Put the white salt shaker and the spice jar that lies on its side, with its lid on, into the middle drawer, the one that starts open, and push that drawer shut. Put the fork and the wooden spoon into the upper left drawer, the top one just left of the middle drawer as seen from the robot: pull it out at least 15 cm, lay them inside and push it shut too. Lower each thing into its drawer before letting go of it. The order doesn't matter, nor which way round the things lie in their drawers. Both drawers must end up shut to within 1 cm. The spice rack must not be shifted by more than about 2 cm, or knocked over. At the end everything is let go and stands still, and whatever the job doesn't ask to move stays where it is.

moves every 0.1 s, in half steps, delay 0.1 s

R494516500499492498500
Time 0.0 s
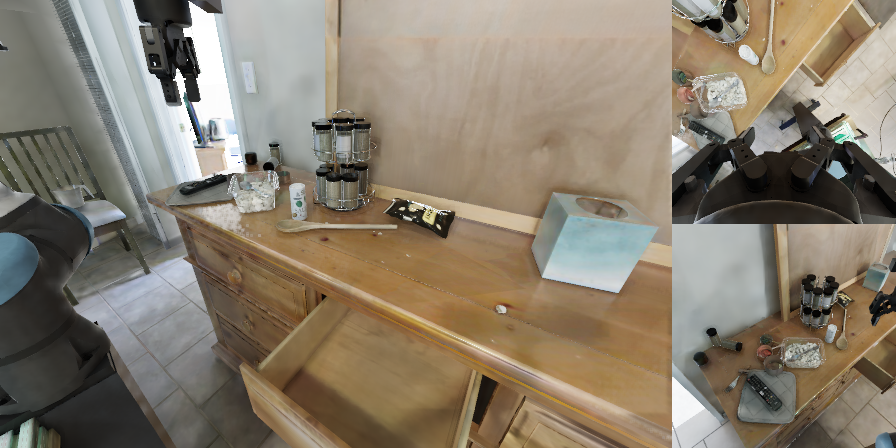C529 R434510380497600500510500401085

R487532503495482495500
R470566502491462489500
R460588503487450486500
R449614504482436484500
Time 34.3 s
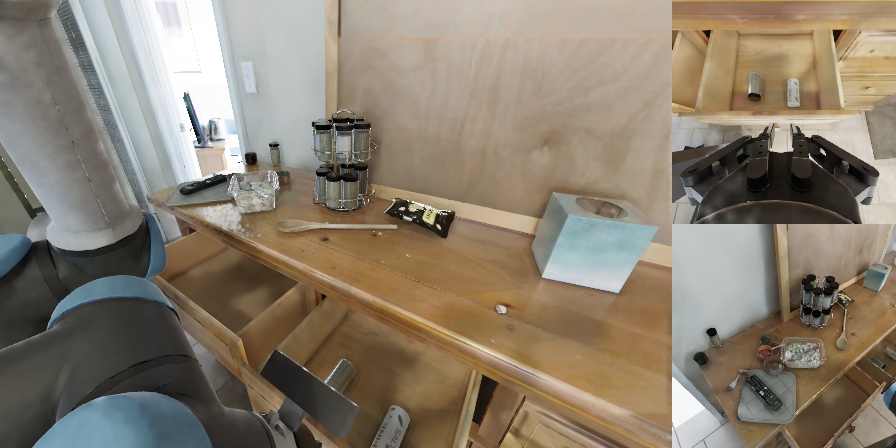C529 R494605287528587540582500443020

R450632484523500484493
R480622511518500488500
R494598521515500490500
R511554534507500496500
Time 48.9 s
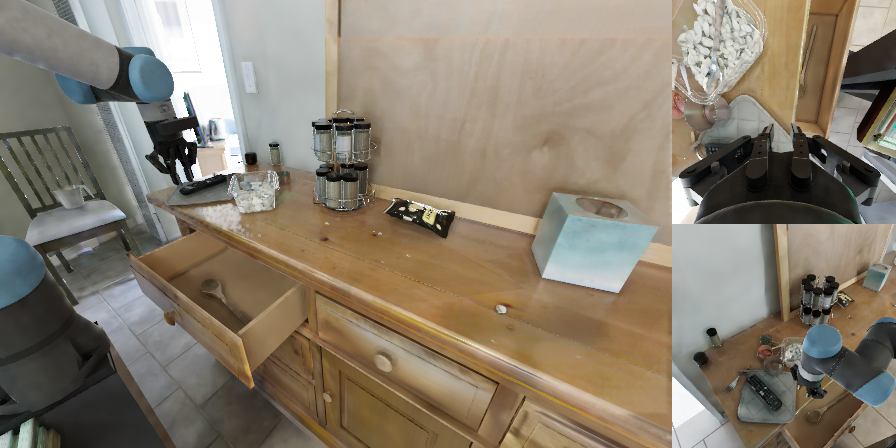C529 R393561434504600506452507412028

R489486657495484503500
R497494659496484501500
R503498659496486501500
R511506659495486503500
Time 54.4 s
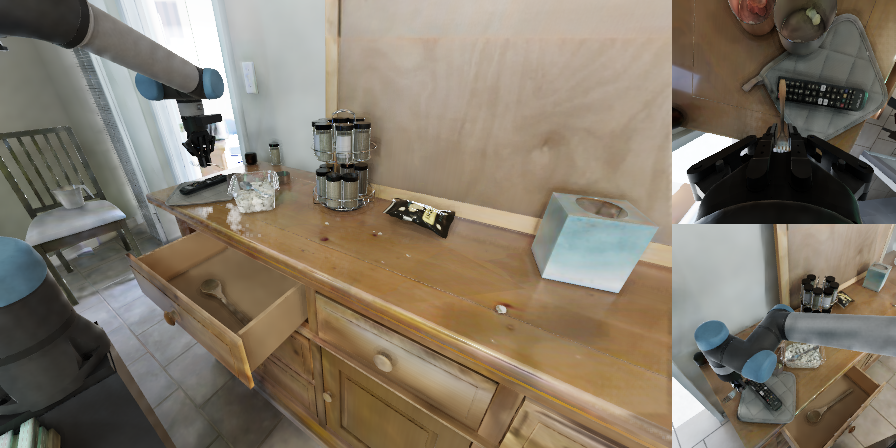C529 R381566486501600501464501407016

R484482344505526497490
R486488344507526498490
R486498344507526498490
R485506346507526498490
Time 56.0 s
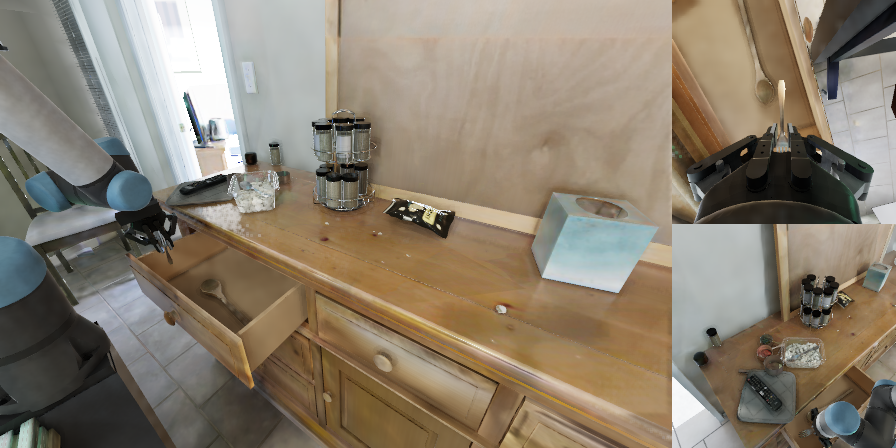C529 R376608413509599513418514444016

R512590516505500497490
R517588521
R520582526
R522578527
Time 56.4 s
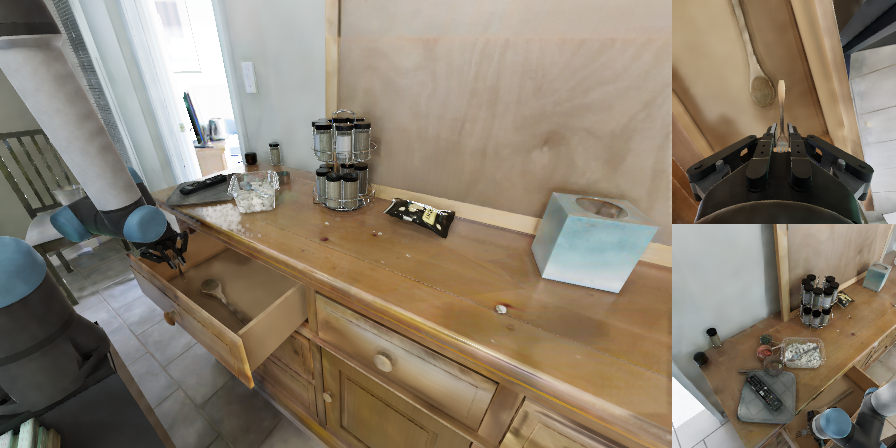C529 R379624416510598515418517445016

R516568523
R512560516
R507550510
R506546508
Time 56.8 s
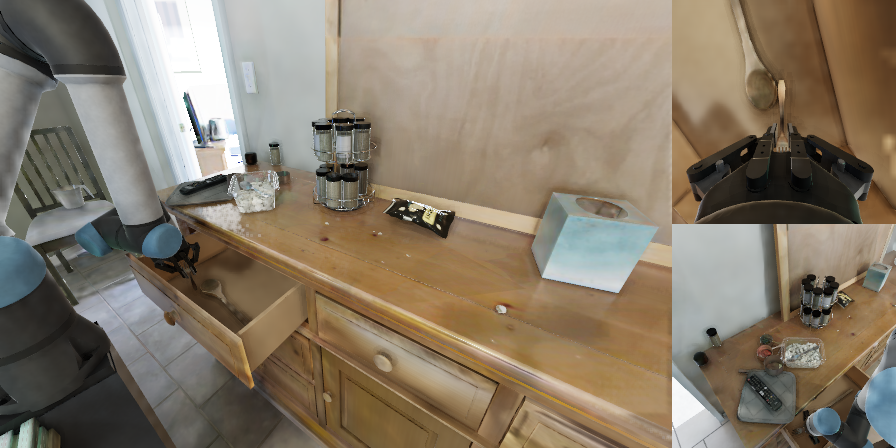C529 R382636420510598515418517445016

R503528505
R501512502
R500500500501500498514
R500500500501500498512
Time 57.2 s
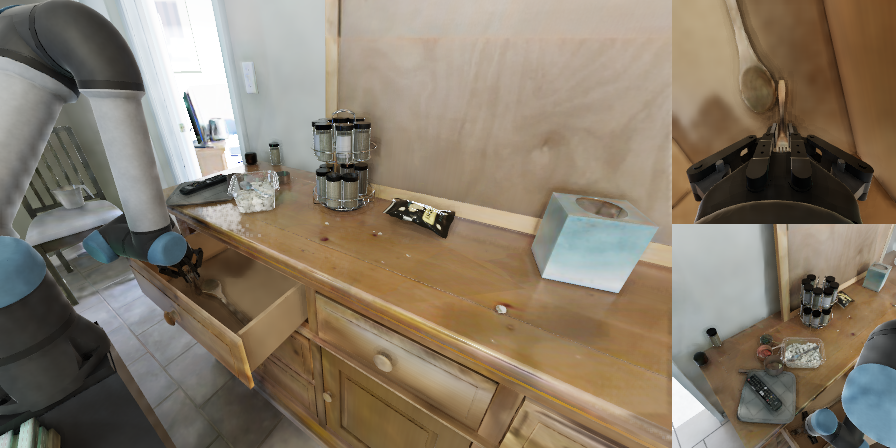C529 R382640421510598515418517445016

R500500500501500498512
hold
hold
hold
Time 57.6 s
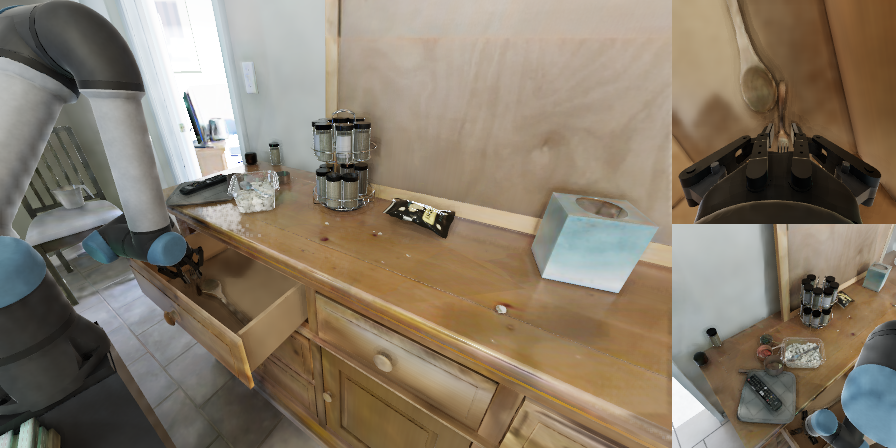C529 R383640421511598516418518445028

R497482495
R496462493
R488436484
R483422479
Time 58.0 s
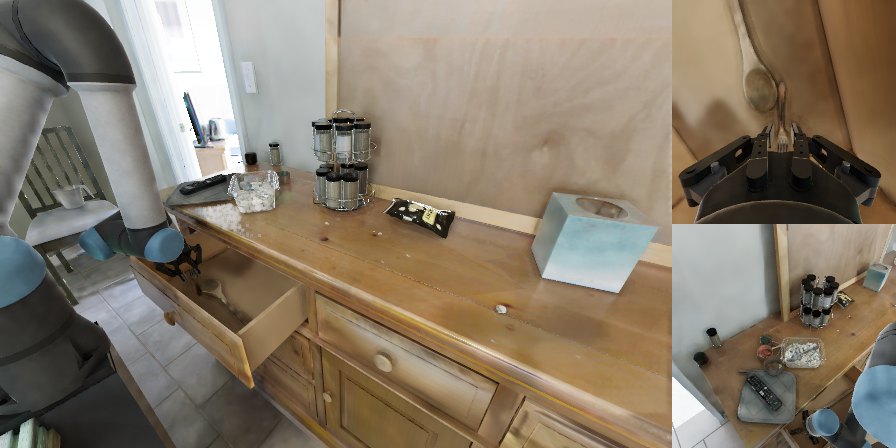C529 R382636420511598515418518445028

R477414471
R478414469
R478404469497500503500
R479390471495500505500
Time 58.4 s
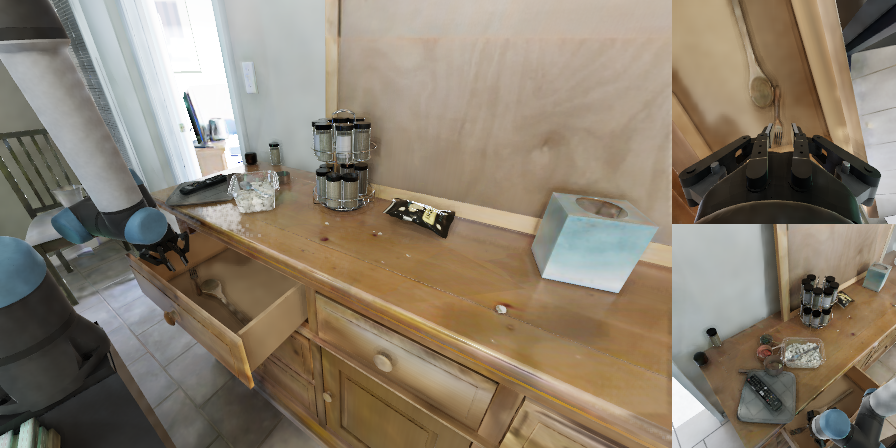C529 R378621415511598515418517445028

R464394465498496499500
R450410457504492493500
R423450433510488486500
R408476414514486481500
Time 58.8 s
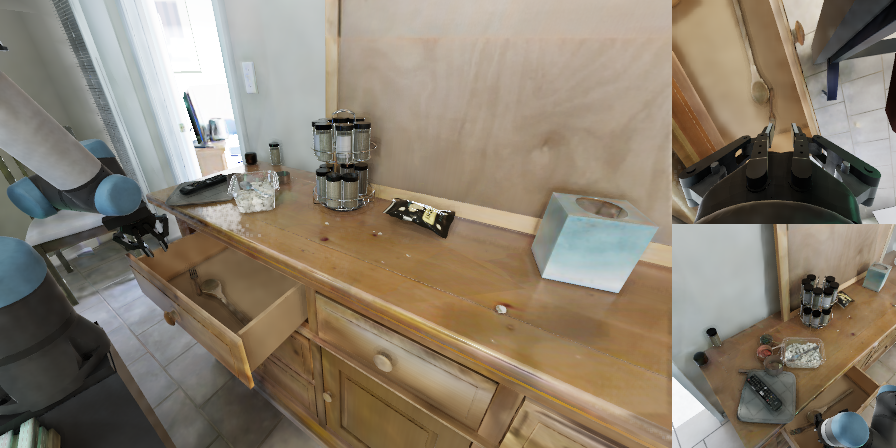C529 R371604407512598515420518443028

R409516412515484477472
R421536426515484477472
R454570458512484479474
R477586479512486480490
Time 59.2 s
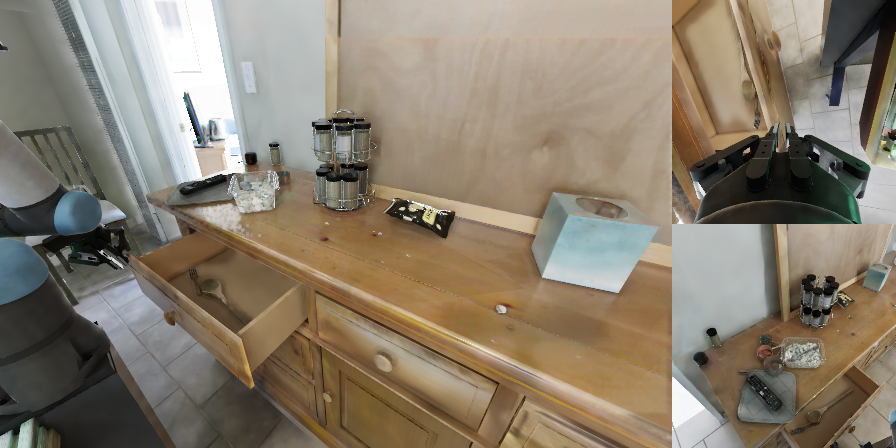C529 R356607393523594525430534438006

R505590504509488484500
R513578512508490486500
R520548524505494491500
R522524527502498494499
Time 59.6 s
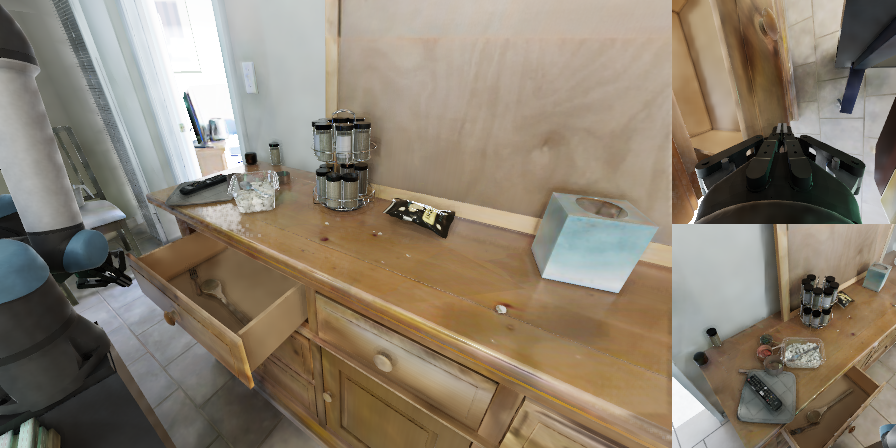C529 R356622394530590533438544435001

R518502526
R513500520
R511500520502500499499
R514500523505500497499
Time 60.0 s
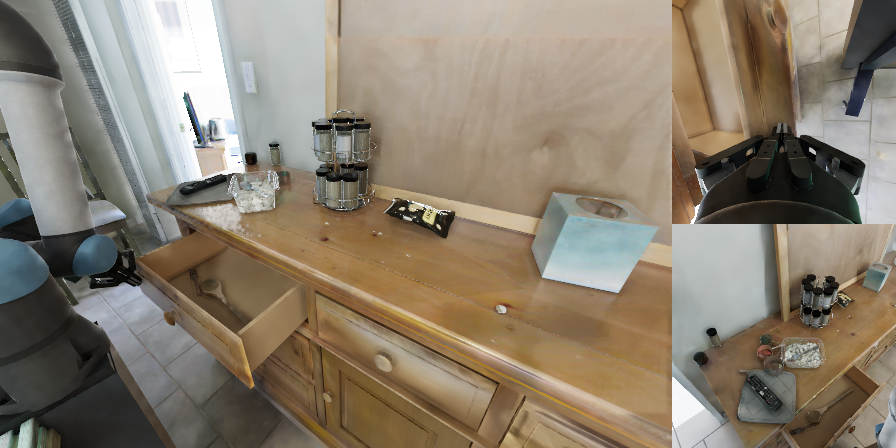C529 R359624398531589533439546435001

R529500544510500493499
R543500562514500487499
R559500585518500482499
R567502594520500481499
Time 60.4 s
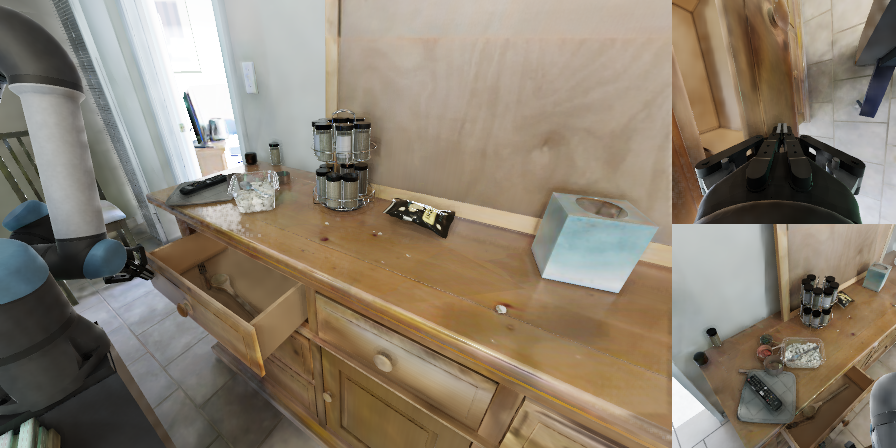C529 R364624406536585539442553438001

R571502601522500481499
R572502599522502481499
R562502588519502483499
R557502578518502482499
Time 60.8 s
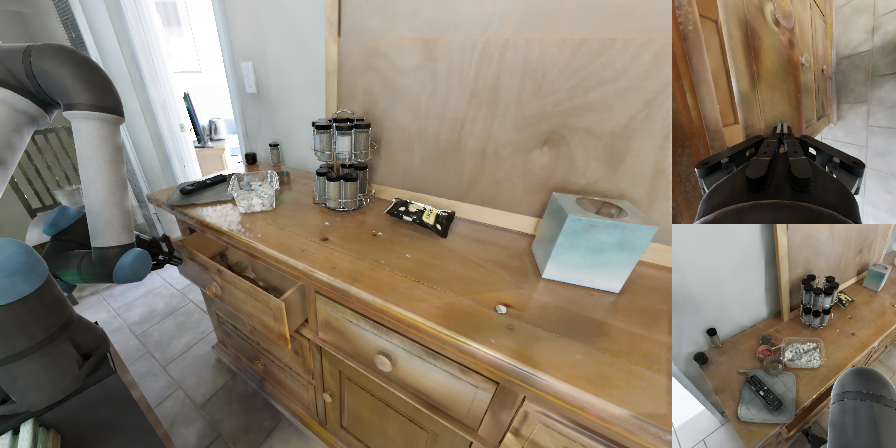C529 R376624424546574549449567446001

R537502552514500487499
R526500534509500490499
R515500519506500493499
R517500519506500493499
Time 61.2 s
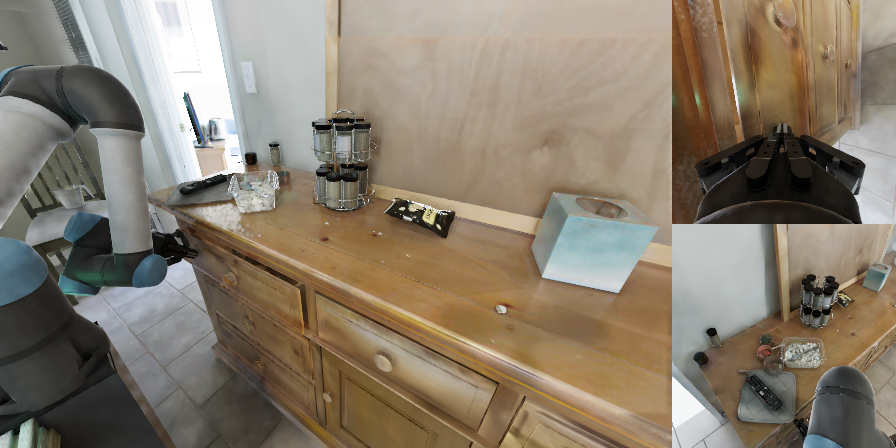C529 R383625433551566555455575451001

R511500513
R507500506
hold
hold
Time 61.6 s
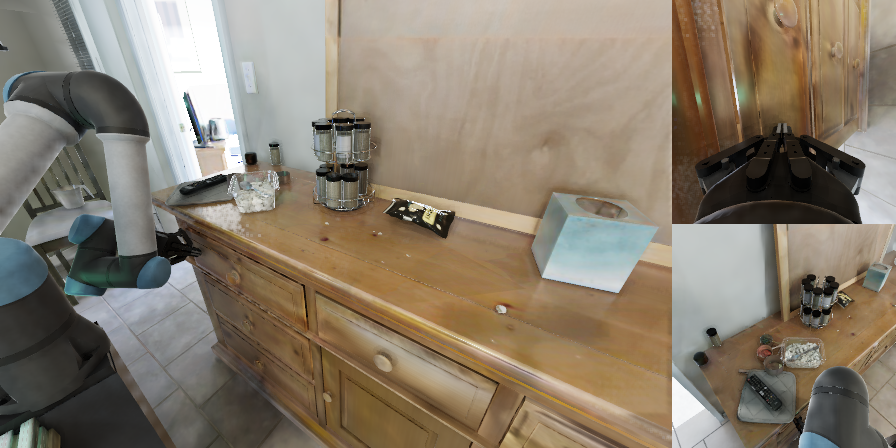C529 R384625435552564556457577453001

hold
R494492490497500503499
R486488477495500505499
R470470458488500513499
R459460445482500518499
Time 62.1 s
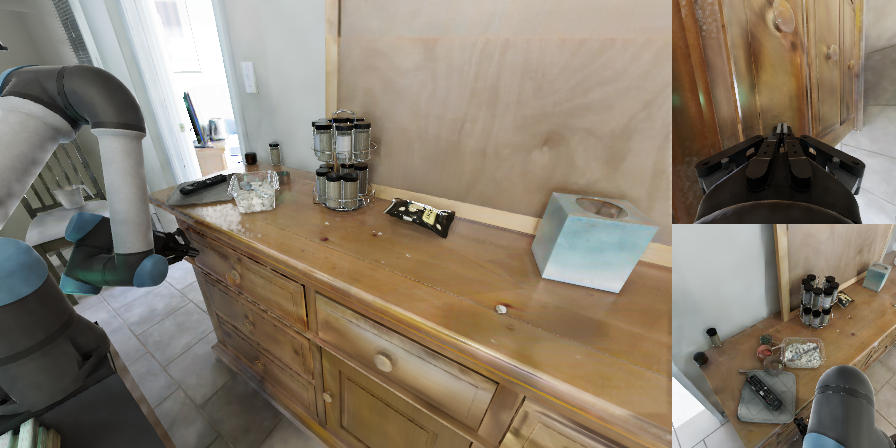C529 R383624432551567554455575451001

R453436437473500528540
R451426436469500531540
R461424447469500531540
R468434458474500526540
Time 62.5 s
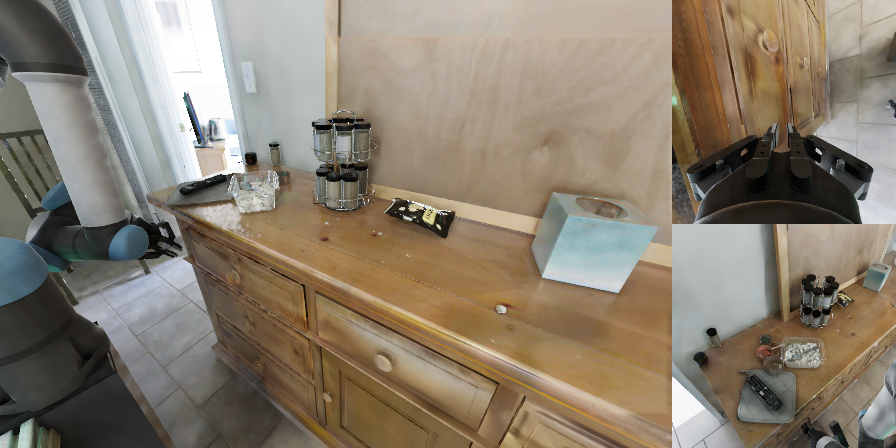C529 R375613421539583541444556439021

R479452471480500519540
R483462479485500515540
R493482490494500507534
R497490497499500504522
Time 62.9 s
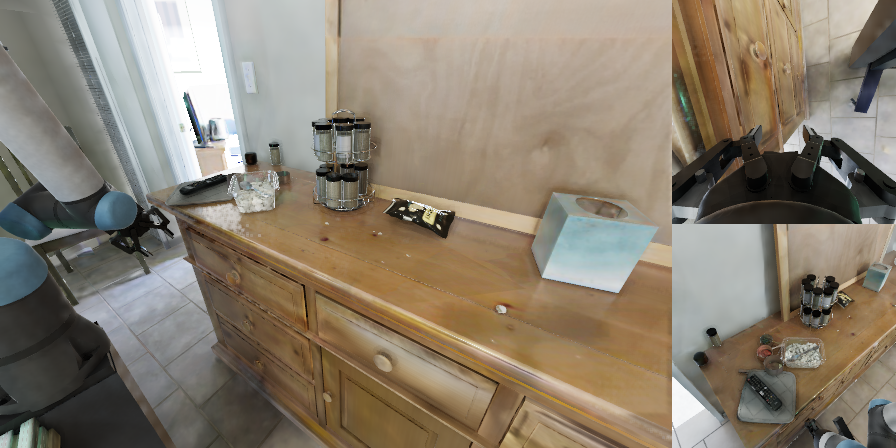C529 R371605415528591530438541433069

R500498500500500500510
hold
hold
hold
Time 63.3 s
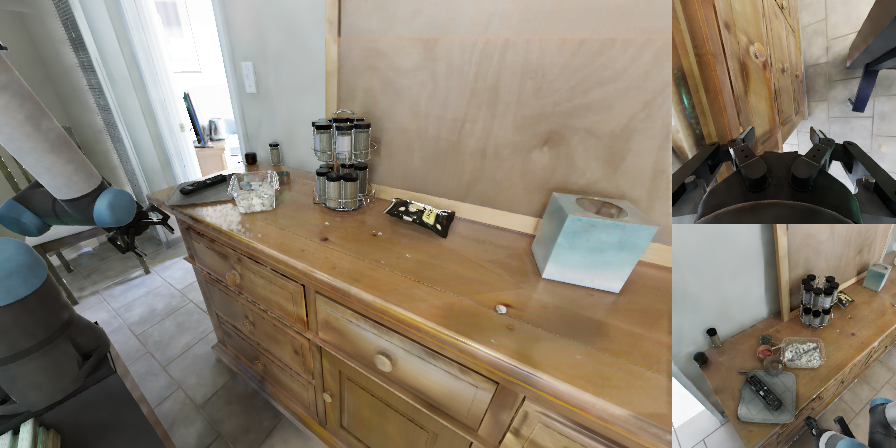C529 R371604415528592529438540433085

hold
hold
hold
hold
